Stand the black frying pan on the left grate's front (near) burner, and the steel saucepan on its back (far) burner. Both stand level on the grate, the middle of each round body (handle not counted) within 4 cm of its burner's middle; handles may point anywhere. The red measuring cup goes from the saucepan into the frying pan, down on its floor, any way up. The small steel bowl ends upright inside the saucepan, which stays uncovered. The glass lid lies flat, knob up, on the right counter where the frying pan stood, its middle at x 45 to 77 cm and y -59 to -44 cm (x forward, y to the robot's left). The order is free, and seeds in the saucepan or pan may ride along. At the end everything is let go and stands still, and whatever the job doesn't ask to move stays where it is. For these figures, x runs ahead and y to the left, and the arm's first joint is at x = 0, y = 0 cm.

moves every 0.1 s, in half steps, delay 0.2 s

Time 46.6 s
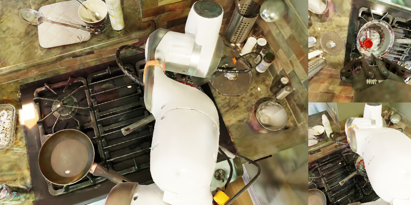C568 R531705355497600499413497452028e509608242

R482494481500506493500
R486494483500506493500
R490494485502506492500
R491492487502506492500
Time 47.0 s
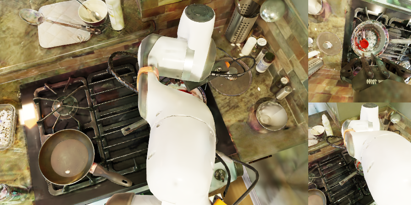C568 R527705352497600499412497452028e508607239

R491492487501506494500
R489492488501504494500
R496494491501504494500
R500494493501504494500
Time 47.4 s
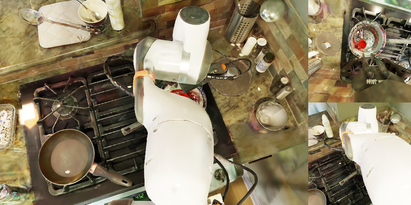C568 R524705350497600499412497453028e508606237

R505494497500506493500
R506494498500506493500
R506494498500506493500
R506494498500504493500
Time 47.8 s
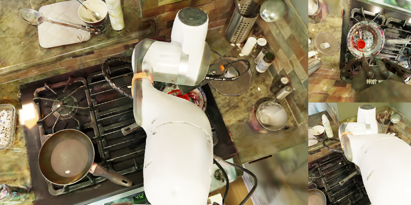C568 R523705350497600499412497453028e508606236

R504494499501504494500
R504496499
hold
hold
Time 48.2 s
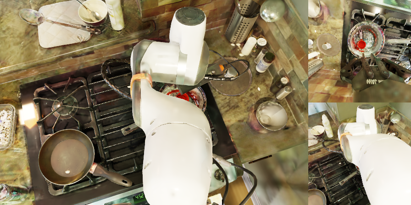C568 R524704350500600499411499454028e508606236

hold
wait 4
R502522492
R503542483
R505566475
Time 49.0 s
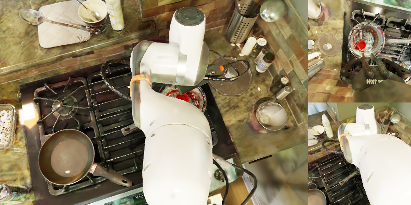C568 R524705349500600500411500455028e508606236

R506578469500502500500
R509582470
R511580473
R512576482
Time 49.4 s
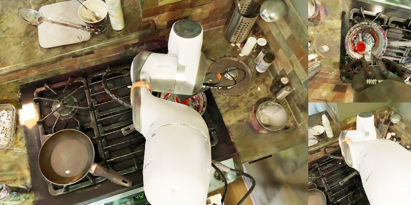C568 R524715346500600500411500455028e508606236

R511572491
R512572499
R511572505
R512572507
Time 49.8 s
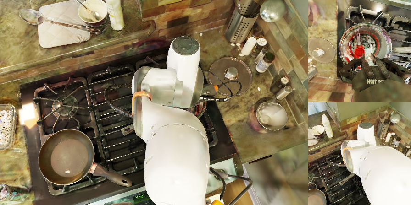C568 R524725343500600501411500455028e508606237

R510572508
R510552508
R508534509
R508516509499504503471
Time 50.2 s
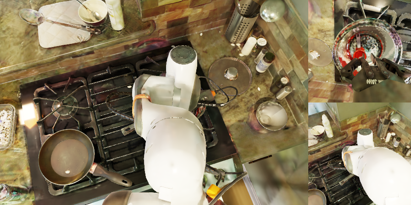C568 R524735342501600500411501455028e508607241

R507508510499504503471
R506506508499504503475
R506506508498504504486
R504506507498504504493
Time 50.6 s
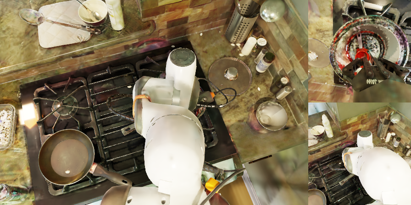C568 R525736343501600501411502455007e508608243

R504508507498502504493
R503508505497500502493
R501508502
R500508500
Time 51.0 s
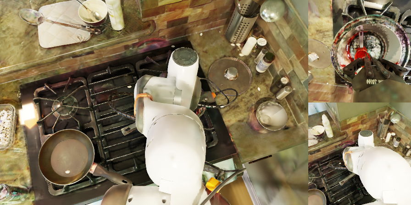C568 R525736343500600501410501457007e508608243

R499508498
R499508498
R499488498
R497470499
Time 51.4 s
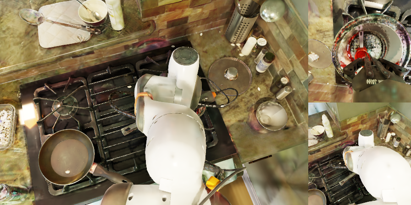C568 R526736344500600501410501457007e508608244

R496438501
R495408503
R492376506
R489354502
R490360499
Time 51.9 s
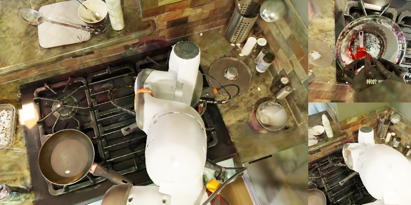C568 R525728345500600499410499457007e508607241

R489376495
R492418491
R493454490
R495478489
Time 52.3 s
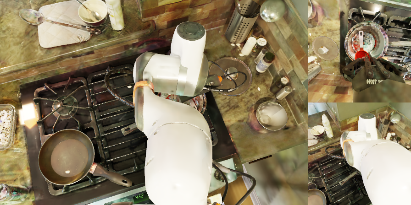C568 R524711347498600500410498457007e508606236

R498488489
R498488489
R498488489
R499486491
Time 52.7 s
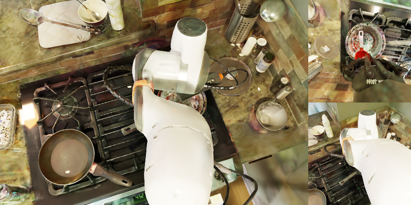C568 R524710346498600500410498457007e508605234

R498486494
R499488496
R501494497
R499498498
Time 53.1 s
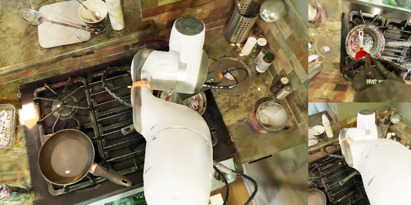C568 R524708346500600499410499456007e508605234

hold
R500504500
R500504500
R502504499
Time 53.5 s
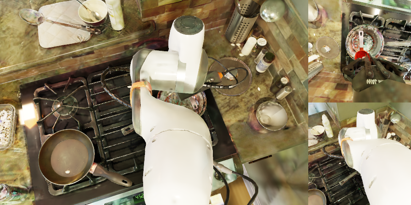C568 R524708345500600499410500456007e508605233

R502504499
R502504499
R502504499
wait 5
R479498490
R457496478502496499493
R432494466
R415488456503494501493
R409486450503492501493
R409484448503492501493
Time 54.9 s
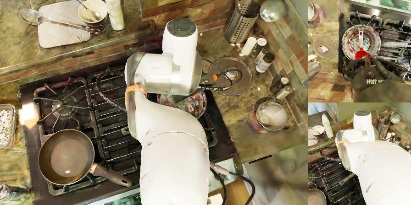C568 R517708343500600498411499455007e507604230

R411484446504492499493
R413484445504494499493
R414486444503494501493
R416486446503494501493
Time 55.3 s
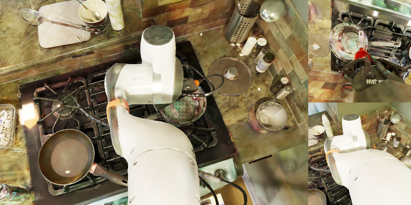C568 R501707335500600499413499451007e506603223

R416486446503494501493
R414486447503494501493
R413486445503494501493
R413486445501494502493
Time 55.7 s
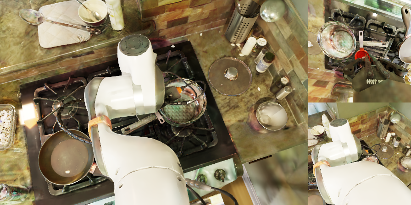C568 R489706329501600499415500448007e506603217

R413486445501494502493
R410486445499494503493
R409486443499494503493
R407486444498494504493
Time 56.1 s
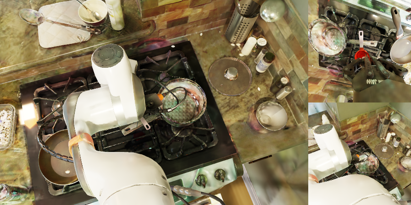C568 R476705322502600500417502444007e505603212

R406486443499496506493
R406486443499496506493
R407486444499496506493
R409486443498496504493
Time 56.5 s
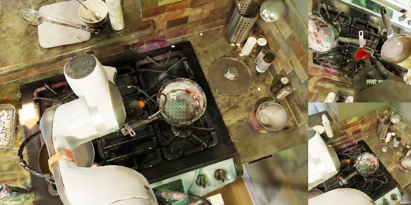C568 R465704316502600501419502441007e505603209

R409486443496496505493
R406486443496494505493
R406486445496494505493
R406484445496496505493
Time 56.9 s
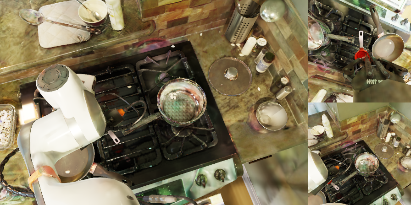C568 R450703308502600501422502438007e504603207

R405484448496496505493
R403486449496496505493
R403492449496496505493
R402500450495494503493
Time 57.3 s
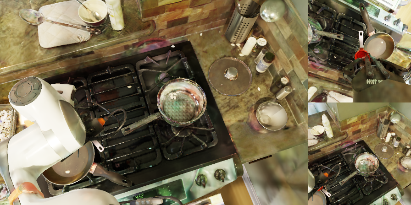C568 R439702302502600502423503436007e504603207

R403518452495494503493
R403532456493494504493
R412552465493492504493
R422568473494492506493
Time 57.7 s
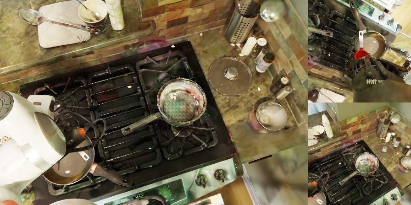C568 R427704294503600502426504432007e501603208

R440584482494492506493
R456594488494494506493
R470598491496494505493
R476592492498494504493
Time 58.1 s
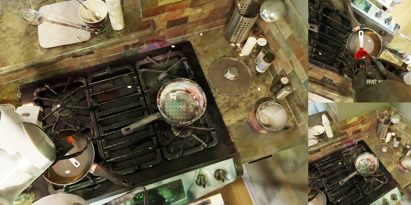C568 R420714291502600501429502429007e498603213

R479572494
R482560498
R484548498
R486542500
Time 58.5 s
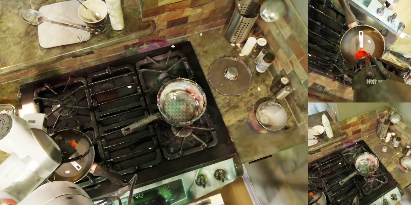C568 R418726290501600500431500428007e494604219

R487536499501498502493
R487530499
R488526501
R488524501
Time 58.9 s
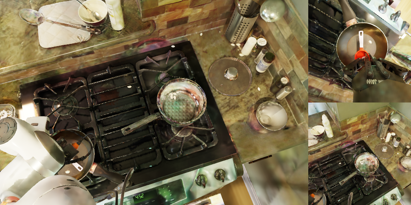C568 R418732290501600499432500427007e492604223

R488524501
R488524501
R488522501
R488516501
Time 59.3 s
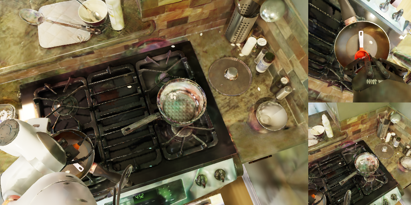C568 R418734290501600500432500427007e492604224

R489510502
R489506502
R489504502
R491504501
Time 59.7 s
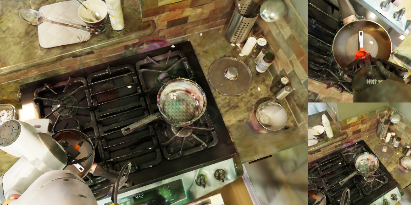C568 R418736290501600499432500427007e491605226

R491504501
R493504500
R496502501
hold
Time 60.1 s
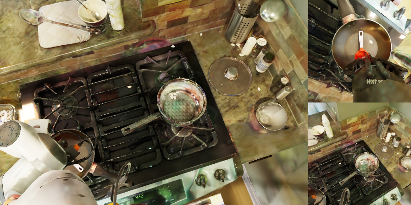C568 R417736289500600500432500427007e491605226

hold
hold
hold
hold
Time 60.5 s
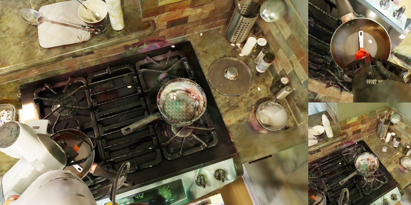C568 R416736289500600500432500427007e491605226

hold
hold
R500500500500500500520
R500500500500500500520
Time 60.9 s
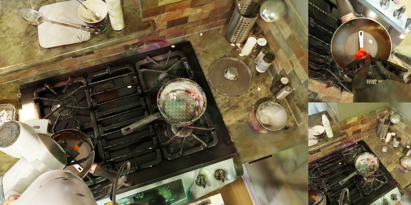C568 R416736290500600500431500427007e491605226

R500500500500500500518
R500500500500500500508
hold
hold
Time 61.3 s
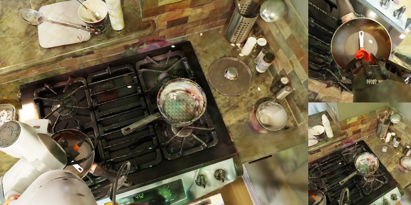C568 R417736290500600500431500427026e491605226

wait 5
R500474500499504498500
R503446501501508497500
R528410505499516496508
R554378509500522493508
R578366513500526493505
R592368511500530493500
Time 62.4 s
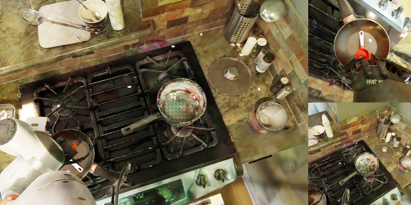C568 R418729292503600501428502431034e493604222

R593392505498528494500
R589414503498526497500
R584436504496524498500
R585450505494522499500
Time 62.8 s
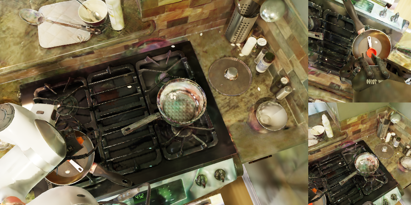C568 R432713296508600503420508441034e499603212

R588464506494520499500
R592470508496518498500
R593476510496516498500
R596480510498514497500
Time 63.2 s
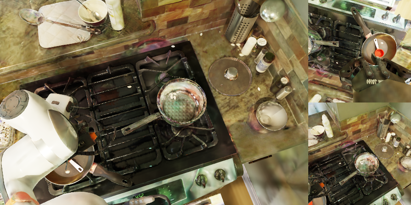C568 R445707301510600501413509451034e502603206

R597484512498512497500
R598488514498510497500
R598490514498510497500
R598490514498512497500
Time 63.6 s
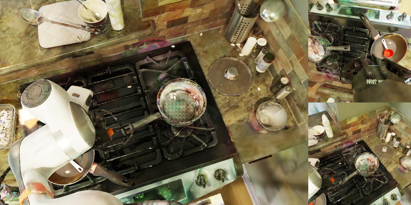C568 R457706305512599500410511458034e503603205

R597490512498512497500
R595490513498512497500
R595490513498512497500
R595492513498512497500
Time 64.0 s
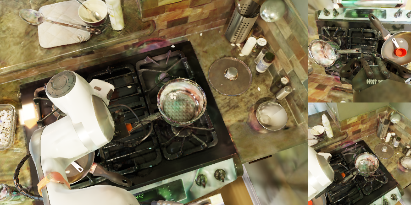C568 R473706310515599500407514467034e504603204

R593492513498512497500
R593494513498510497500
R591494514496510498500
R589496518496512498500
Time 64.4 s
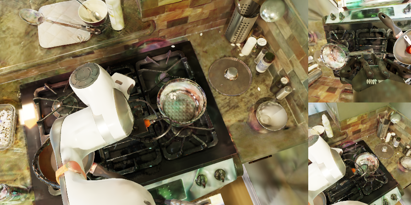C568 R485705314517599500405517474034e504603205

R589496522496512498500
R587496526496512498500
R586496531497512499500
R586496534497512499500
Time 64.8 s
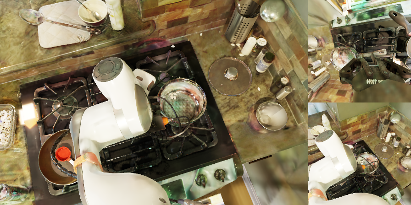C568 R501705317520598498403519483034e505603206

R587498536497512499500
R586498539499510498500
R587498540499510498500
R587500540499512498500
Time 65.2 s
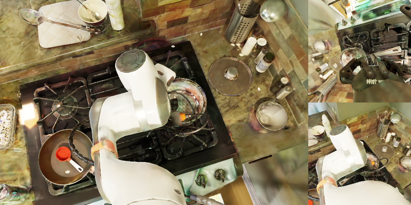C568 R513705320521598497403521491034e505603210

R587500540499512498500
R588500542498512497500
R588500542498512497500
R589500544498512497500
